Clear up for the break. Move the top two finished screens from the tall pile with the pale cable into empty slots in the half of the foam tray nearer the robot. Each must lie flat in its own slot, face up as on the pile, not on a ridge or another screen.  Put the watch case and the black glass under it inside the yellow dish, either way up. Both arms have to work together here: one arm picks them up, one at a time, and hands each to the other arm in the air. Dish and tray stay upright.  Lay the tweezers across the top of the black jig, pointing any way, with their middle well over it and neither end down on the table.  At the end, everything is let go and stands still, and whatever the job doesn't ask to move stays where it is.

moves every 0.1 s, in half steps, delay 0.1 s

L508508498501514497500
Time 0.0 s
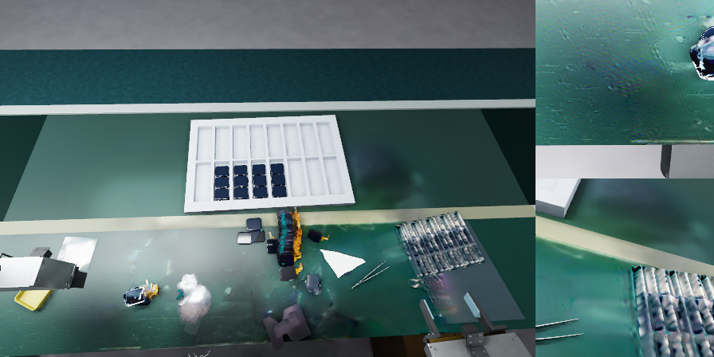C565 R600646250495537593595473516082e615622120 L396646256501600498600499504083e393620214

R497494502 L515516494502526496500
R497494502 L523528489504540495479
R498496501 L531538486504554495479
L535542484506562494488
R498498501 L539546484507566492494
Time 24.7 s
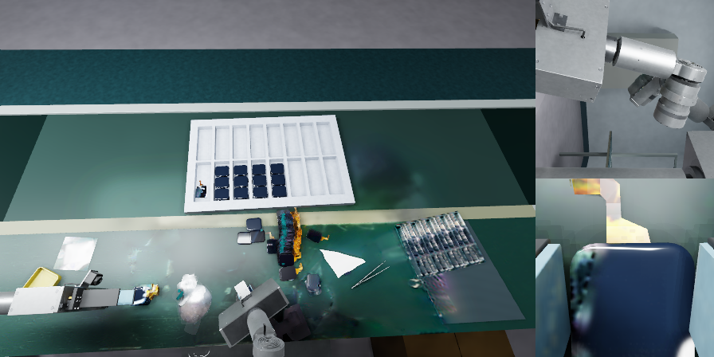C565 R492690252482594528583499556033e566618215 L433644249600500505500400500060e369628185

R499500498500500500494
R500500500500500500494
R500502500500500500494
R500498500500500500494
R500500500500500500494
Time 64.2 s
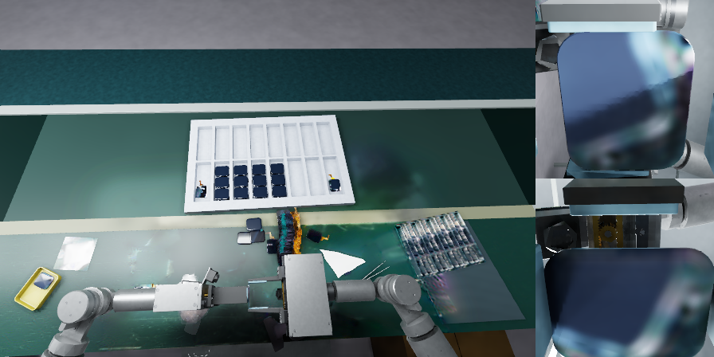C565 R495644251400500495505499400046e592636197 L495643251600500505500400500050e408638186

L507498500
L503500501498500501495e485498506
L500500500498500501495e482498506
L499502498500500500494
L500500500500500500494
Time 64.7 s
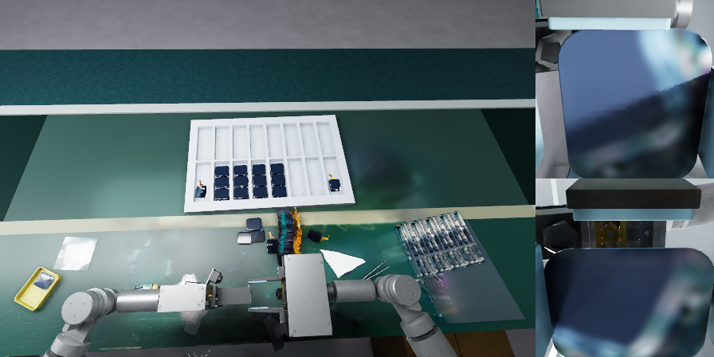C565 R495644251400500495505499400046e592636197 L496643250600500505500400501044e407638186

L500500500500500500494
L500500500500500500494
L500500500500500500494
L500500500500500500494
L500500500500500500495
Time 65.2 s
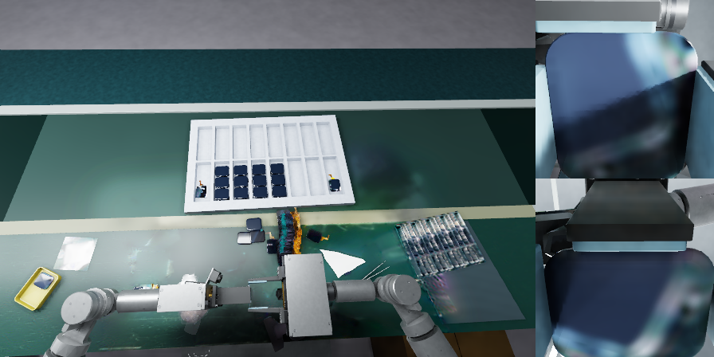C565 R495645251400501495505499400046e592636197 L496643250600500505500400501037e407638186

L500500500500500500495
L500500500500500500507
hold
hold
hold
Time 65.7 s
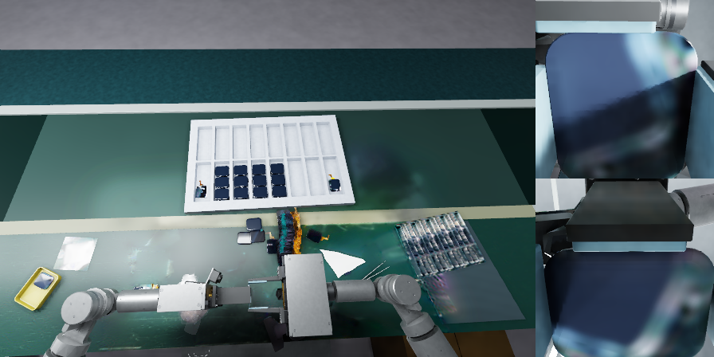C565 R495645251400501495505499400046e592636197 L496643250600500505500400501037e407638186

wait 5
R500500500500500500514
R500500500500500500513
hold
hold
hold
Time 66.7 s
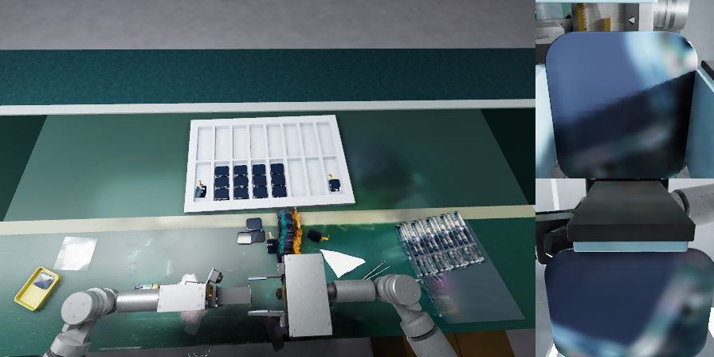C565 R495644251400501495505499400059e593636197 L496643250600500505500400501037e406638186

hold
R509500499 L493500500
R519500501 L484500500
R537506504501500495500 L462504499496500505500
R552510507504500486500 L444508500492500509500
R573520511509498472500 L421516500484498521500
R590528515514496460500 L402520499478496529500
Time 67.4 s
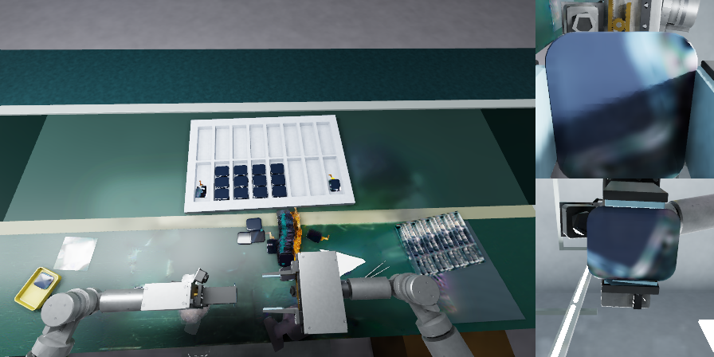C565 R507647252401512495505502400059e602635199 L484644250599509505508401509037e397637186

R604536520516496449500 L386526499473494537500
R613542522519496441500 L377530500469492541500
R616540525520492440500 L375528501470490540500
R616540525519490438500 L374528502471488542500
R617540527518490436500 L374528502471486542500
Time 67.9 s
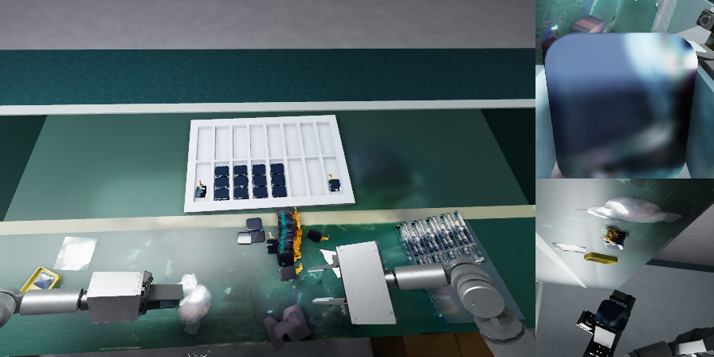C565 R537658258423564495517512402059e620626207 L451653249588546504541418539037e374631186

R616538525517488437500 L374526502473482541500e444466507
R615538526513486439500 L374526502476480542500e453468507
R616538525512484437500 L376526502476478542500
R609536524510486441500 L374526502479476543500
R601538522508486447500e488484523 L374526502480476542500
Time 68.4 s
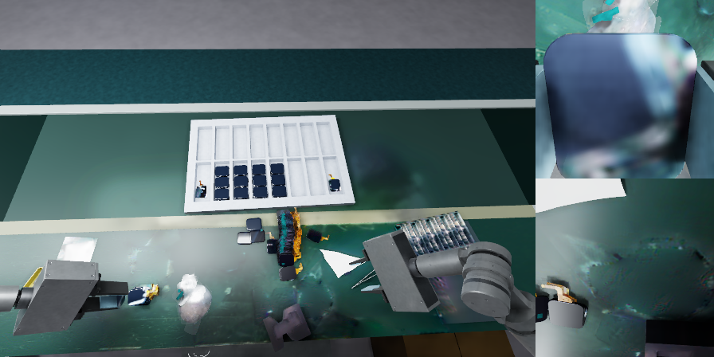C565 R569669264473596497537508407059e626617218 L416661250562579504557452566037e360621188

R579538516505488458500e485496511 L373526500480474542500
R554536510502492468500 L374524502483472542500
R531528505502494483500 L375524501487470542500e487486501
R513522502500498493500 L374526499490470543500e493492500
R504512500 L386524499490472538500
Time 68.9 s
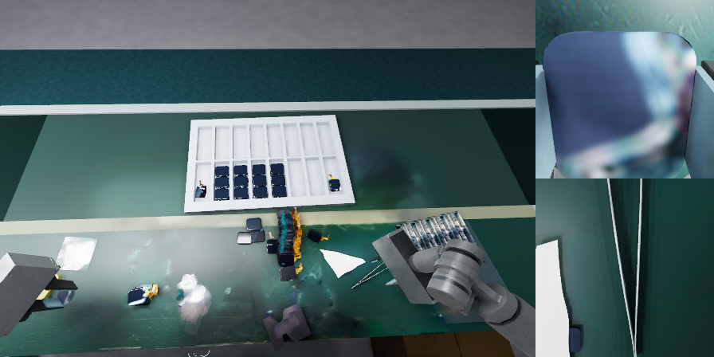C565 R584678267500600500544500410059e624615220 L381668250524597503548486586037e352614189

L395520499492474535500
L419516501496480528500
L442512499498486520500
L472506500499494510500
L496502500
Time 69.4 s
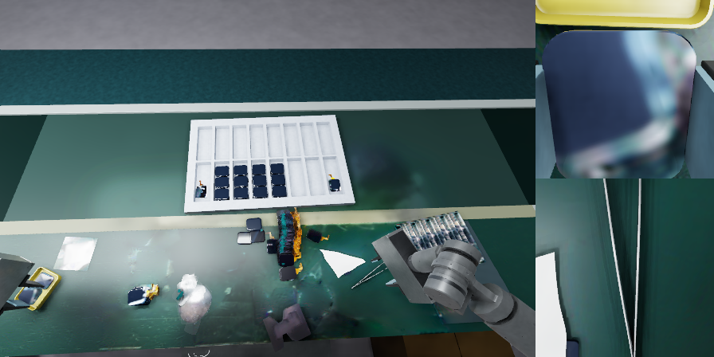C565 R584678267500600500544500410059e624615220 L361672250500600500535500594037e350612189

L500500500
hold
hold
L493506500500494500500
L485514497500490500500
L474524495500488500500
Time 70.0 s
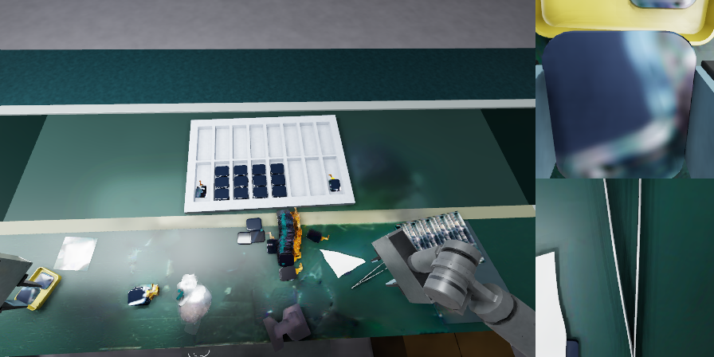C565 R584678267500600500545500410059e624615220 L360673250500600500532500595037e350612188

L466530494500484500500
L461534493500482500500
L458538492500480500500
L468536493500484500500
L478530494500488500500
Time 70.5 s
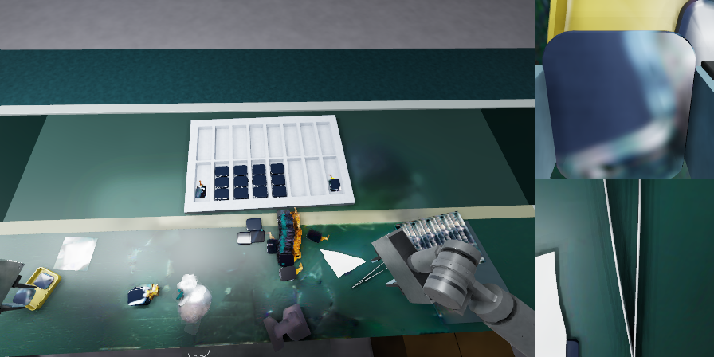C565 R584678267500600500545500410059e624615220 L350682248500600501516499599037e350613185

L486522496500494500500
L495518499499498498500
L499512498
L500508500
L500504500500500500514
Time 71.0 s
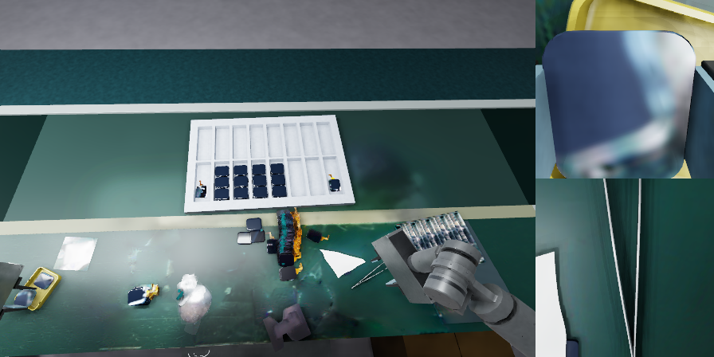C565 R584678267500600500545500410059e624615220 L348687248501600500512500599037e351614185

L499500498500500500508
hold
hold
hold
hold
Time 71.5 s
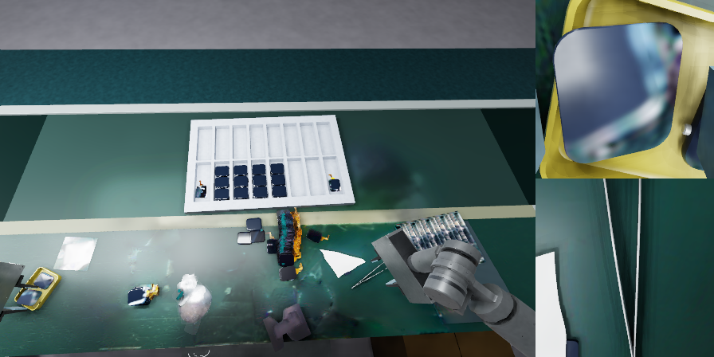C565 R584678267500600500545500410059e624615220 L348687248501600500512500599046e351614185

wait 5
L498500501501508502500
L497500502501516502500
L496502500498522501500
L491502501498528501500
L494500501500524500500
L496500500500518500500
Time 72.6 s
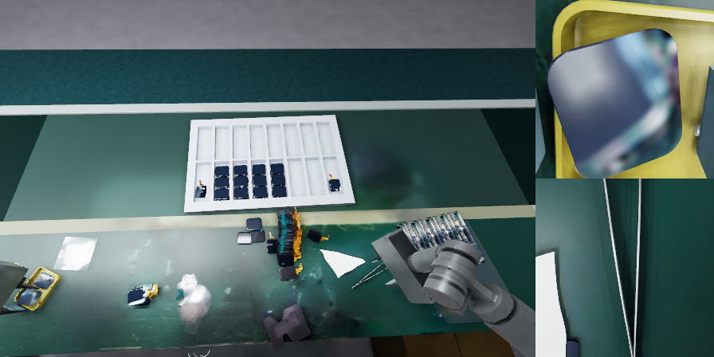C565 R584678267500600500545500410059e624615220 L347688248500600500533500594046e349613185

L497500502500510500500
hold
L502500503
L503500505
L502500508
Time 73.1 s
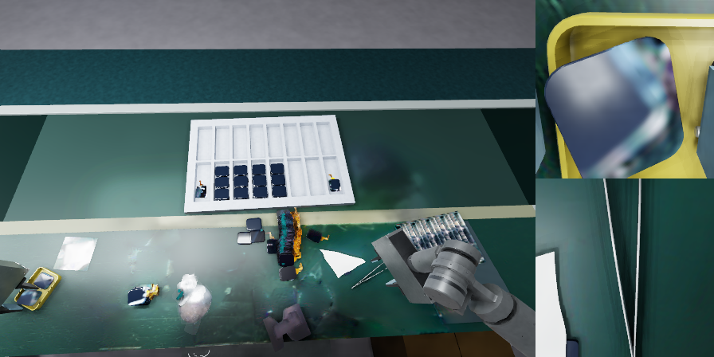C565 R584678267500600500545500410059e624615220 L346687248500600500537500593046e349612186

L503500510
L502500508
L502500508
L503500505
hold
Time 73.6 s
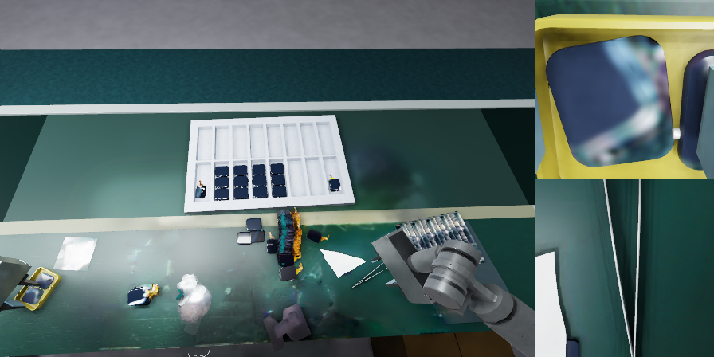C565 R584678267500600500545500410059e624615220 L347688250500600500537500593046e349612187

hold
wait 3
R497508499500498500495 L500492500
R494516497500498500495 L501482502
R490522494500496500493 L498472501
R487528494500494500493 L496466500
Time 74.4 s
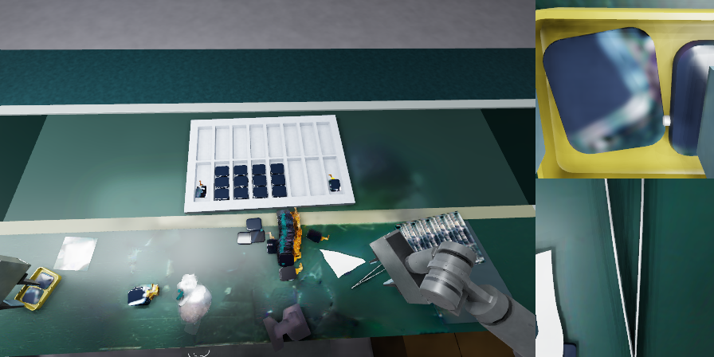C565 R583681267500600500546500411052e623616219 L347684250500600500538500593046e348610187

R489532493500496500493 L484462496500500500506
R489532493500496500493 L474458492500500500506
R493526495500496500493 L458460487500500500506
R495522496500498500493 L446464483
R498518497500500500493 L437466479501498502505
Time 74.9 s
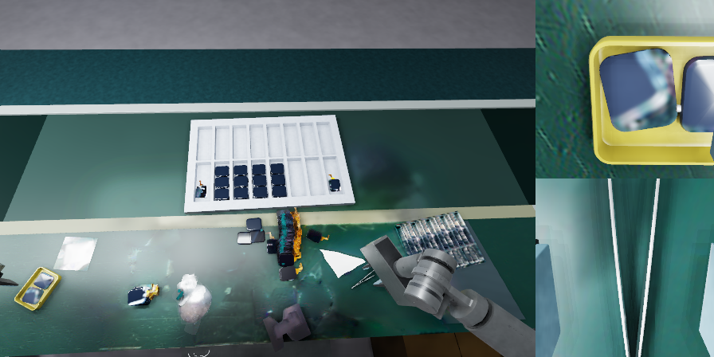C565 R580689265500600500549500413039e621618218 L339673248501600500538500593055e343605185

R499514498498500501493 L431466477
R500510500498500501493 L438470476
R500506500500500500493 L445474481
R500502500500500500493 L457480486e493490495
R500500500500500500493 L468484489e498496497
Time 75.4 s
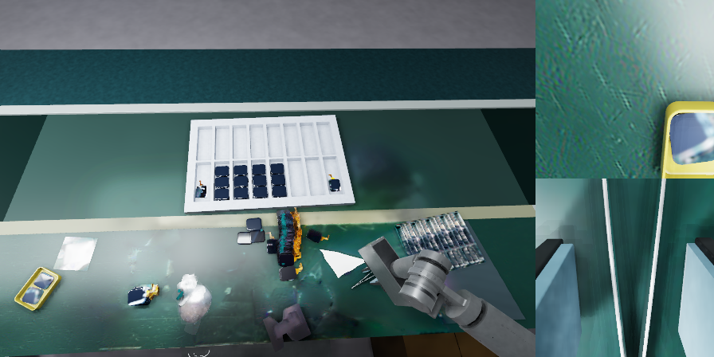C565 R580691265500600500549500413026e621619217 L323666242500600500537500593059e338598182

R500500500500500500493 L486494496
R500500500500500500493
R500500500500500500493
R500500500500500500493
R500500500500500500493
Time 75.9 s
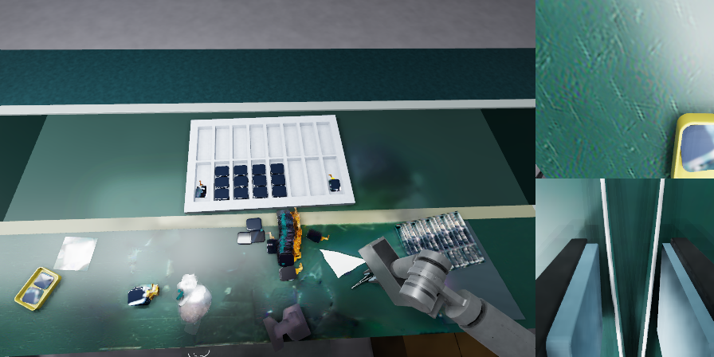C565 R580691265500600500549500413014e621619217 L321665242500600500537500593059e338598181

R500500500500500500494
R500500500500500500495
R500500500500500500495
R500500500500500500495
hold
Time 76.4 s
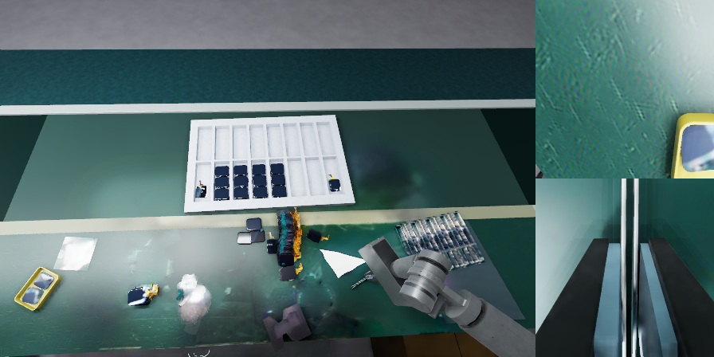C565 R580691265500600500549500413004e621619217 L321665242500600500537500593059e338598181

hold
R500488500
R500478500500500500506
R497466499
R494454497
R474454487
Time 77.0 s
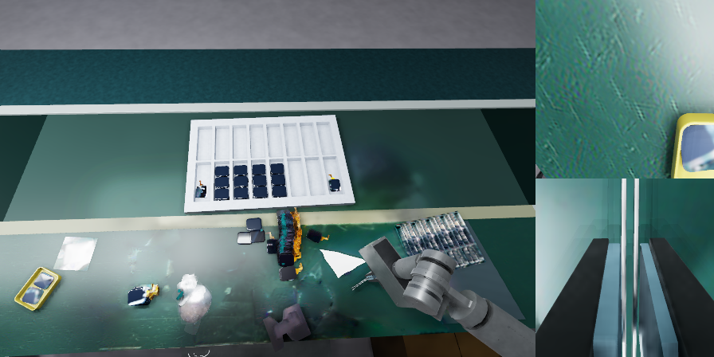C565 R579684264500600499550500413005e620618218 L321665242500600500537500593059e338598181

R455456478
R429468465
R411478455
R400486447
R394490446e411526490
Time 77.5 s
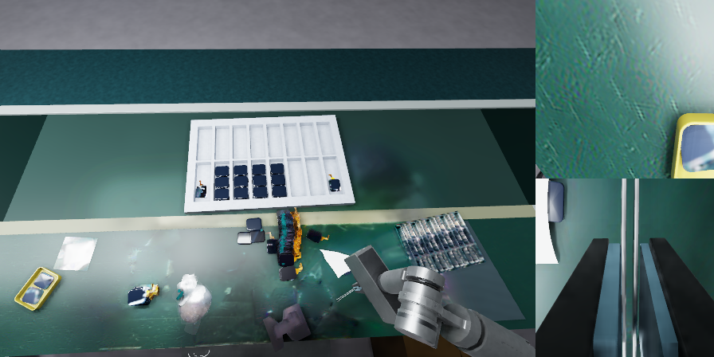C565 R560676254500600500549500413005e609620220 L321665242500600500537500593059e338598181

R391490443e402524483
R387490441
R400488447
R412488452
R432492463
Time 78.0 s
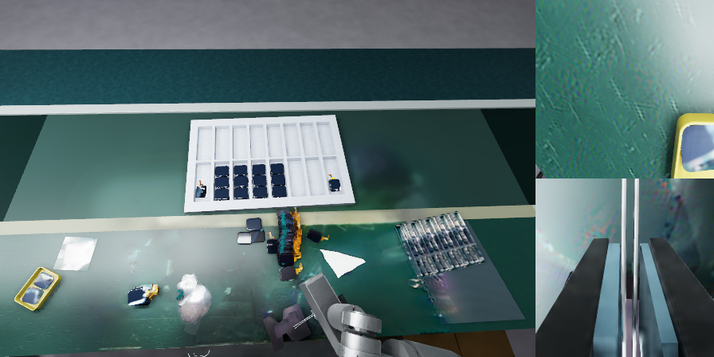C565 R532673240500600500549500413005e588623217 L321665242500600500537500593059e338598181

R450494474
R476498486
R494500497
hold
hold
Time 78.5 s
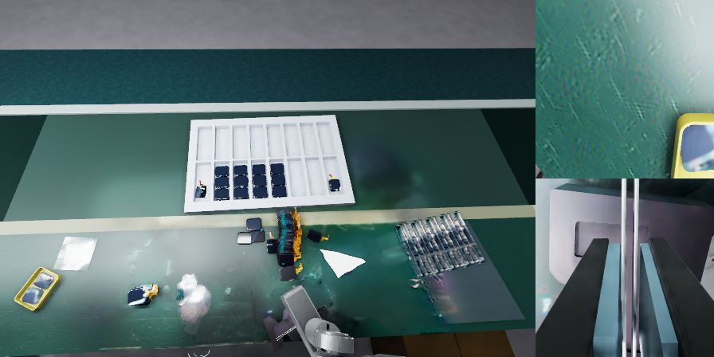C565 R526673236500600500550500413005e580623216 L321665242500600500537500593059e338598181

hold
R494506497
R484514493
R477524488
R472532484
R472532484e487494501
R476532486e490492506
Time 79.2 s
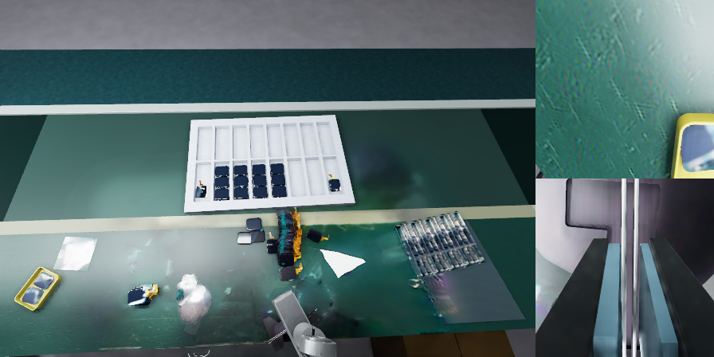C565 R519679233499600499550500413005e578623214 L321665242500600500537500593059e338598181

R488524495
R495518496
R496514498
R500510500
R500504500499500498521e503492512
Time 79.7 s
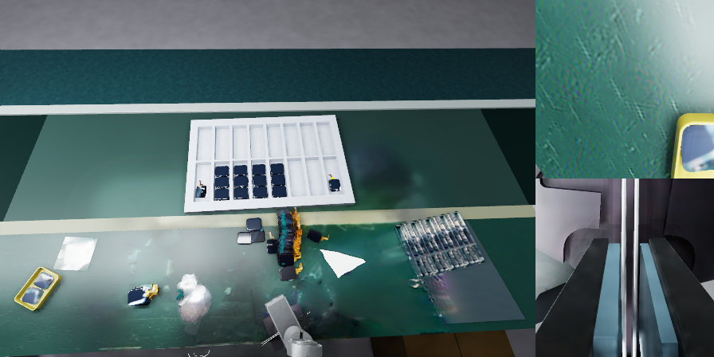C565 R518684232500600500549500413005e577623214 L321665242500600500537500593059e338598181

R500500500499500498521e503492512
R502498503502500499509
hold
hold
hold
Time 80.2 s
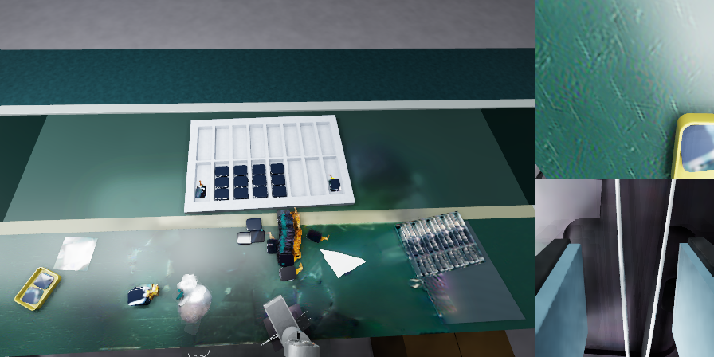C565 R517684232500600500550500413025e576622215 L321665242500600500537500593059e338598181

hold
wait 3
R500488500500500500513
R500478500500500500513
R498462501500500500514
R498450501500500500511
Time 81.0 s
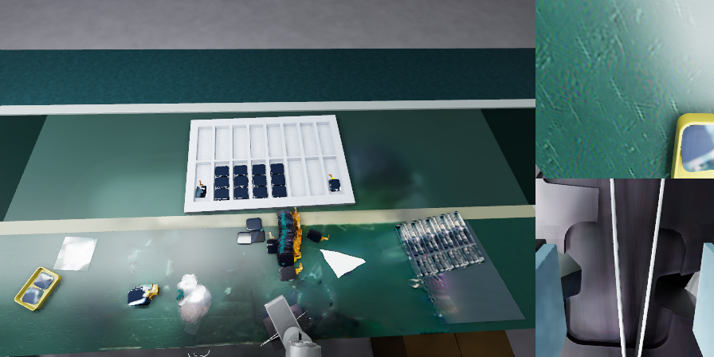C565 R518680232501600499549499413045e576621217 L321665242500600500537500593059e338598181

R497446502
R496446500e498476529
R497458499e502476527
R500470504
R499486503
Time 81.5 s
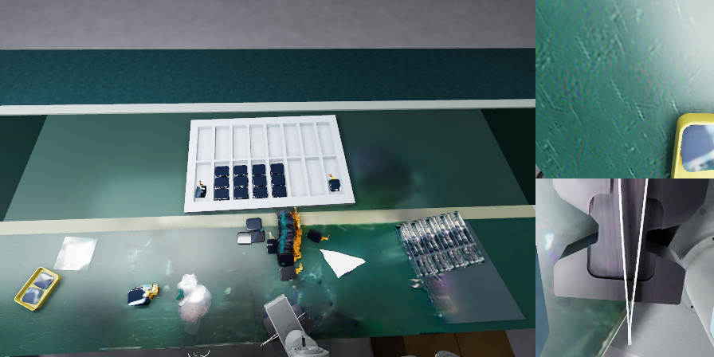C565 R518667232501600499549499413048e575616221 L321665242500600500537500593059e338598181

hold
hold
hold
hold
hold
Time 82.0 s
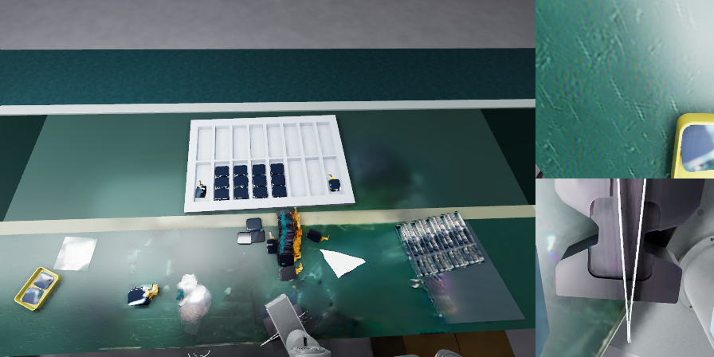C565 R518667232501600499549499413048e575616222 L321665242500600500537500593059e338598181

hold
hold
hold
hold
hold
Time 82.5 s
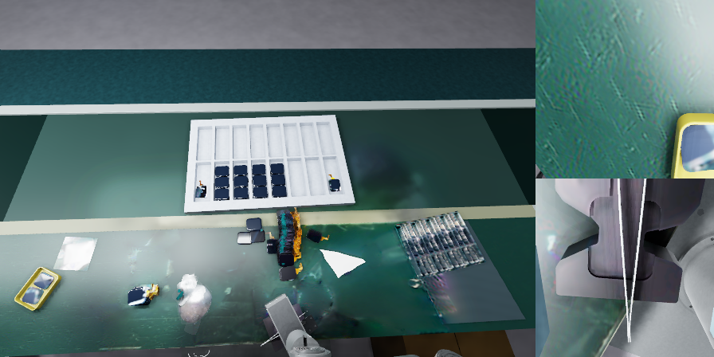C565 R518667232501600499549499413048e575616222 L321665242500600500537500593059e338598181

hold
hold
hold
hold
hold
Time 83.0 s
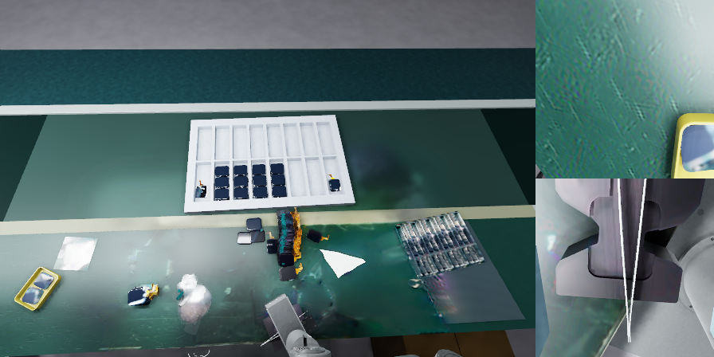C565 R518667232501600499549499413048e575616222 L321665242500600500537500593059e338598181

done
